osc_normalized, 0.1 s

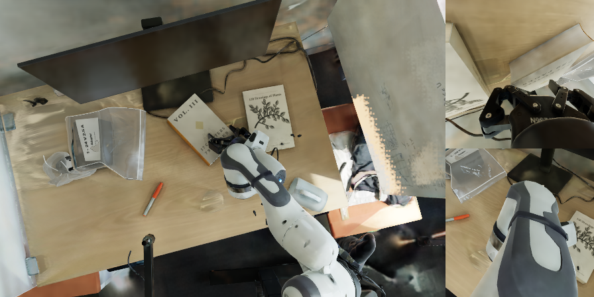R 798 171 41, 57 48 -67, -29 88 38, 88. Camera 617 168 1408, 9 0 -100, -11 -99 -1

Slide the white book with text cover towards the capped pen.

[0.000, 0.000, 0.000, 0.000, 0.000, 0.000, -0.99]
